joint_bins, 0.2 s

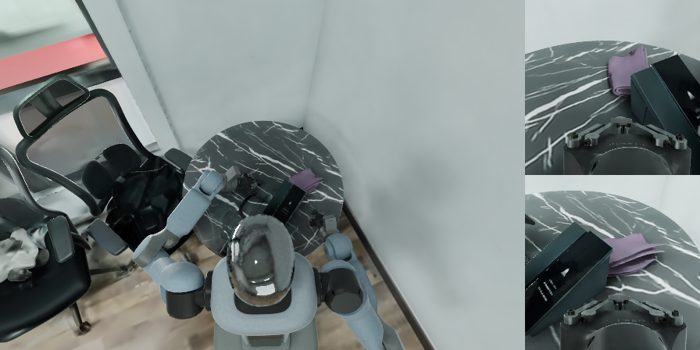R joints -94 62 32 129 27 -40 6, 389 -233 80, 75 15 -64, 20 -98 0, 0. L joints 28 -57 13 -90 -19 34 43, 526 -19 95, 27 -73 -63, -94 -35 -1, 0. Camera -113 -6 1377, 47 0 -88, -3 -100 -1

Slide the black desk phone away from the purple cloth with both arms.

134 121 115 122 138 134 144 0 114 114 143 153 133 113 138 0
